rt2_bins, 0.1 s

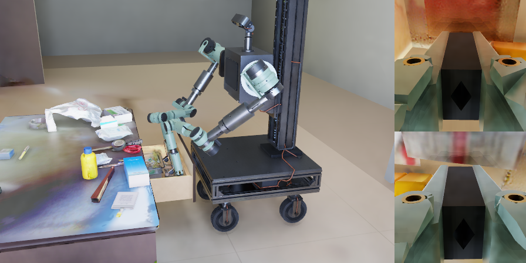R 407 -88 245, -19 13 -97, 0 -99 -13, 0. L 402 75 245, -20 19 -96, 0 -98 -20, 0. Base. Head 0 52. Camera 733 1929 1241, -20 -92 -34, -98 22 0

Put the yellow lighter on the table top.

0 127 131 125 128 128 128 255 129 125 125 128 127 129 255 128 128 128 128 128
